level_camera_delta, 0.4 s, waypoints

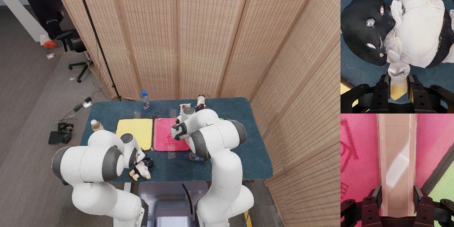R 96 1179 612, 1 100 -1, 84 0 54, 41. L -251 1162 426, 0 100 0, -69 0 -72, 20. Camera 1214, -2 82 57, 100 2 0

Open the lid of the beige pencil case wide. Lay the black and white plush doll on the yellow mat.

R500500500500500500460 L488475523500500500480
